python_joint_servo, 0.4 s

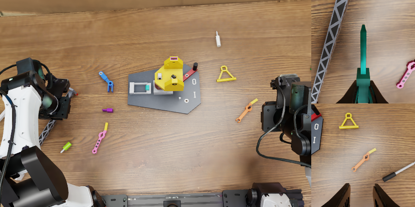R joints -1 54 61 -65 1 -2, 238 -260 237, 56 -4 -83, 0 -100 5, 26. L joints 19 95 72 -66 0 24, 282 346 114, 1 1 -100, -11 -99 -1, 11. Camera 34 27 900, 33 2 -94, -4 -100 -4
right.servo_j([-0.024, 0.941, 1.071, -1.139, 0.013, -0.037])
right.gripper.move(0.026)
left.servo_j([0.337, 1.666, 1.255, -1.151, -0.008, 0.413])
left.gripper.move(0.011)

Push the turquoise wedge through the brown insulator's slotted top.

right.servo_j([0.227, 0.807, 0.884, -0.980, 0.171, -0.007])
left.servo_j([0.089, 1.562, 1.189, -1.193, -0.009, 0.112])
left.gripper.move(0.000)
